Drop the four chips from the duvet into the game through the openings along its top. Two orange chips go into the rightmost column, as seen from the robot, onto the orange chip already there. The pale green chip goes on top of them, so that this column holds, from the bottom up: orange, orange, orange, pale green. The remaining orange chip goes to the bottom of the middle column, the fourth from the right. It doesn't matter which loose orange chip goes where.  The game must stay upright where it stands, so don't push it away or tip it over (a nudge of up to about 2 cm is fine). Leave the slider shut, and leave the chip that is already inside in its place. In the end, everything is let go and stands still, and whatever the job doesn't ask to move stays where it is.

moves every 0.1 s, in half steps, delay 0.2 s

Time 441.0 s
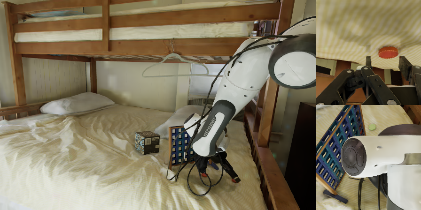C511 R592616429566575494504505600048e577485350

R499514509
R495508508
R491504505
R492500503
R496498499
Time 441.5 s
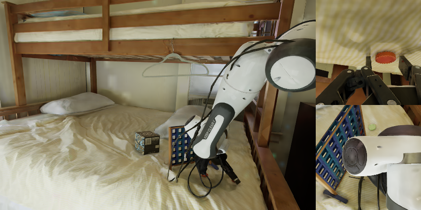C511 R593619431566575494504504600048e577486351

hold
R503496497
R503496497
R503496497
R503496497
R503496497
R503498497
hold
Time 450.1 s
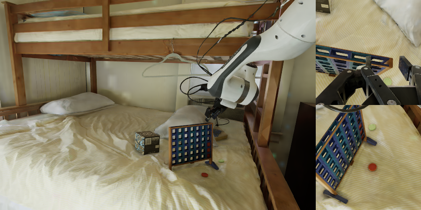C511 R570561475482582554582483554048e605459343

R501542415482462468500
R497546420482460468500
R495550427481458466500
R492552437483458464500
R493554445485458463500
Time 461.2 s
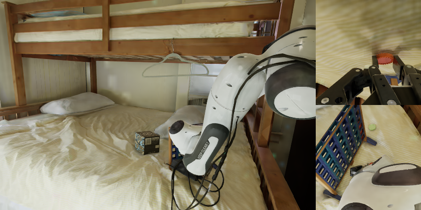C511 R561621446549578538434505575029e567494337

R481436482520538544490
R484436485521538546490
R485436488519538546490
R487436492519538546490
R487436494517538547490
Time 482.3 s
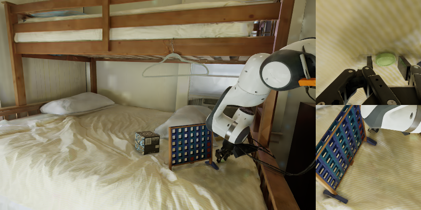C511 R594623481491592539409508459040e592490374

R499502498500500500471
R499502498500500500471
R501494496496510506471
R503484490491520510490
R505472483485532518490
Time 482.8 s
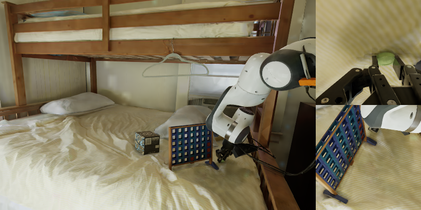C511 R594623481491592539409508459030e592490373

R508460480480540522490
R509452478479546525490
R508448476477550525490
R505446473477552525490
R505448473478552523490
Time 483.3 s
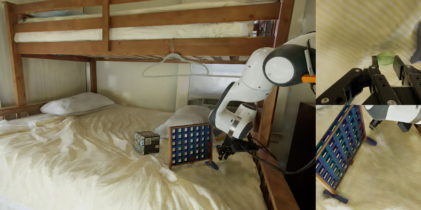C511 R595618479488593533403495478030e593486371

R501448474478552523490
R499448475478552523490
R496446478478552523490
R497446480480554522490
R493444481480554522490
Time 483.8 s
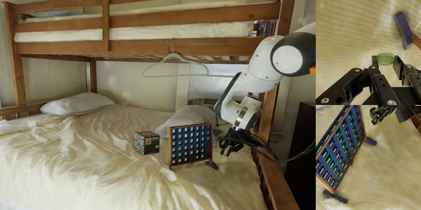C511 R595610476482595527403479511030e595479367

R491446482482554519490
R488444483482554519490
R486444486482554521490e520464474
R484444486482554521490e522464473
R485444488484556521490
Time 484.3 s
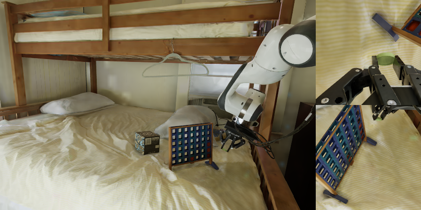C511 R593601473477594524416468543030e597474363

R485442488485556523490
R485444488485556523490
R483444489487554522490
R481444490487556522490
R480442492489556523490
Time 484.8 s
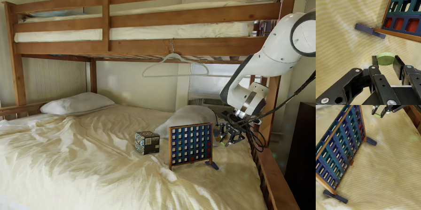C511 R590593472472593525440463571030e601468358

R478442493490556525490
R480442497492558524490
R480442499494558524490
R481440500494560525490
R479440501496560525490
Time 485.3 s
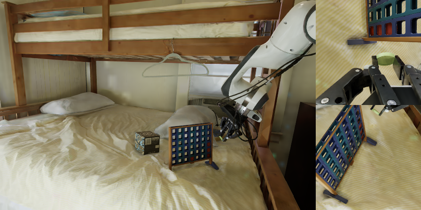C511 R586584470468590528471462588030e604464353

R479440501497558527490
R479440501497558527490e534472471
R480440503498558529490
R478438504498558530490
R474438505499556532490
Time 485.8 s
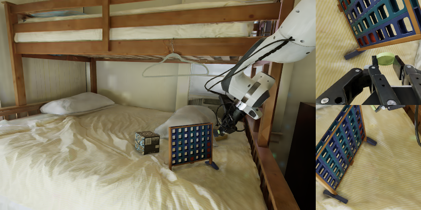C511 R582576469467587537508463593030e607459348

R472438504499556532490
R472438506499556532490
R471440508499556532490
R471442513500556534490
R470444517500556534490
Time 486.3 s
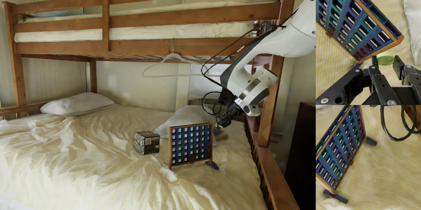C511 R578568469467582547543469584030e611456344

R466448525500554536490
R465452532500552534490
R469458532501540527490
R472468540503536525490
R475476543504534522490
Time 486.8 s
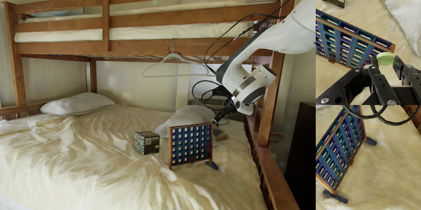C511 R574562469468576556572481567030e611456341

R477484547504532518490
R480488550504528516490
R482492551504530516490
R485494552504534518490
R485494552505536519490
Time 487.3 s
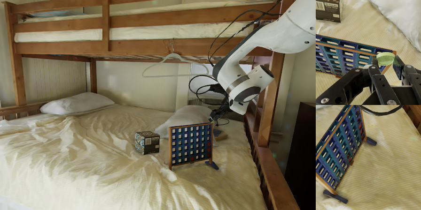C511 R570560471468573561583491554030e608457342

R486494550504528516490
R487490545505520509490
R492488541505512507490
R492486537506510504490
R491484533506508504490
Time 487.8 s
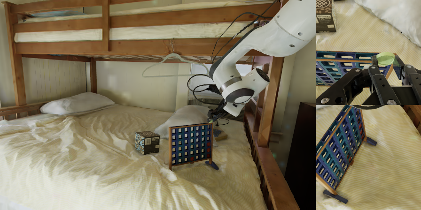C511 R569562474471571564591498542030e603459343

R491484533505506502490
R491488529504504501490
R494494519
R497500510
hold
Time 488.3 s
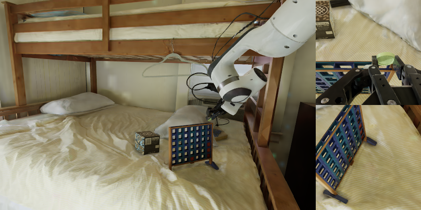C511 R569560477472569567592499540030e601461344

hold
hold
R501496497
R501496497
R501496496
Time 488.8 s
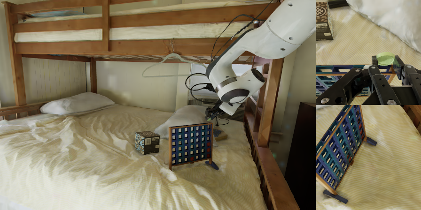C511 R568560479473569567592499539030e599462344

R501496496
R501496496
R499496496
R499496496
R499496496
R501498496
R501500496
R501502496
R502504495
R502504495
R502504495
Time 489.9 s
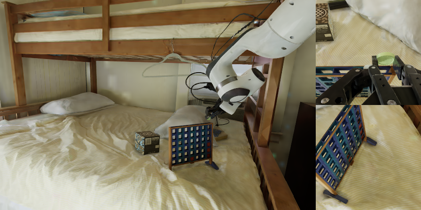C511 R568559479472569567592499539030e600462344

R501502496
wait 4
R499506498
R499512498
R499516496
R497520499
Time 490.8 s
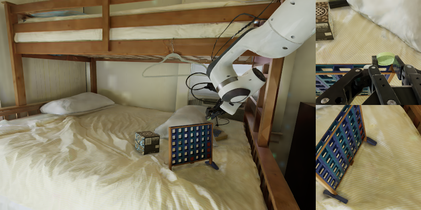C511 R568560478472569567592499539030e600461344

R497524499
R496522501
R495518504
R495514508
R495512508
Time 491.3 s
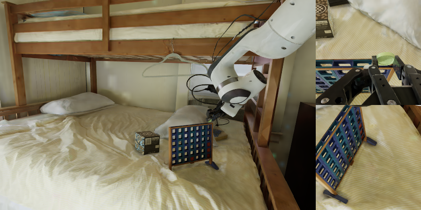C511 R569562476472569567592500539030e600461344

R493510509
R493510509
R495508510
R496504512
R497502510
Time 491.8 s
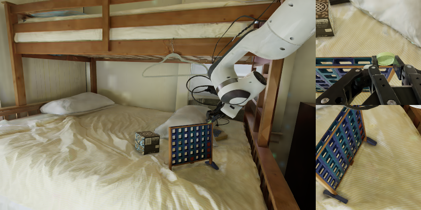C511 R569563476472569566592500539030e599462344

R499502509
R498502507
R500502506
R500500506
R499496504
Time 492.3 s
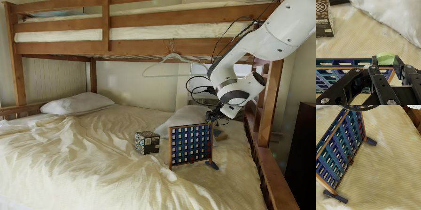C511 R568564477472569567592499539030e598463344

R499494503
R498494501
R500496500
hold
hold
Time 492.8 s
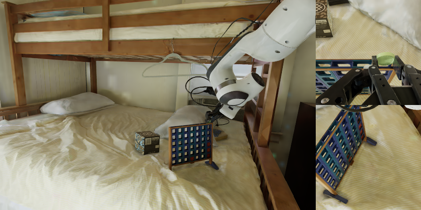C511 R568564478473569567592499539030e597463344

hold
R499498498499500503540
R499498498499500503540
R499498498499500503540
R499498498499500503540
R502462493499500503540
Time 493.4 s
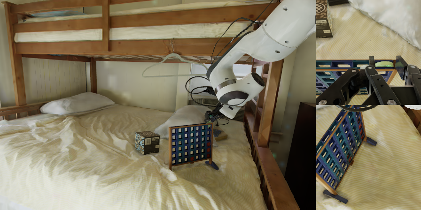C511 R568564478473569567592499539042e597463344

R503424490499500503533
R512396474498502501524
R517392458499502503515
R510420445498500505506
R504456445496500506500
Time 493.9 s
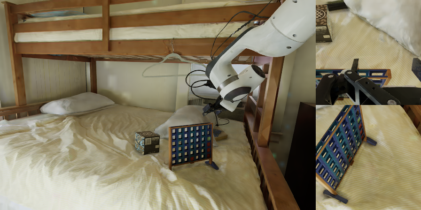C511 R569554480474569568592497539086e602460343

R503488454496500506500
R504502469
R501504480
R499500485
R498498488
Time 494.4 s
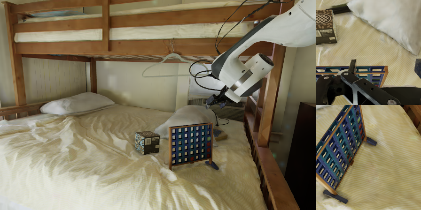C511 R570546474472569567592500539089e614454339

R497498491
R497498492
hold
hold
hold
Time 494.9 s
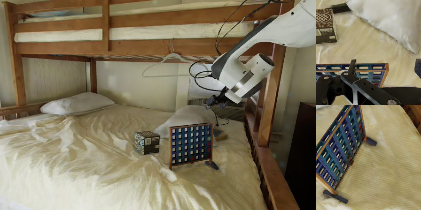C511 R570546473472569567592499539089e615453338

hold
hold
hold
hold
hold
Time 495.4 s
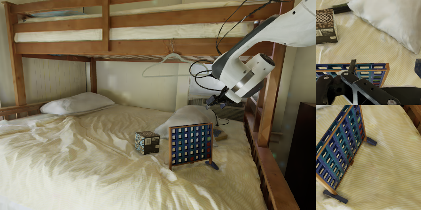C511 R570546473472569567592500539089e616453338

hold
hold
hold
hold
hold
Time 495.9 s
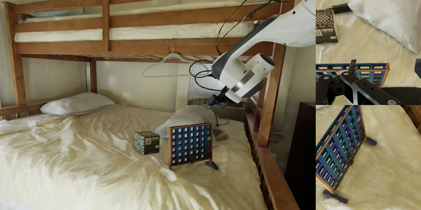C511 R570546473472569567592500539089e616453338

hold
hold
hold
hold
hold
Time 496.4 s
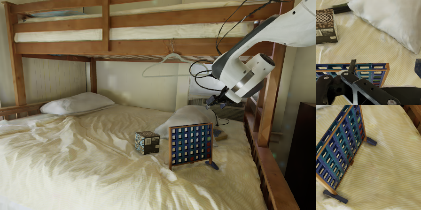C511 R570546473472569567592500539089e616453338

done
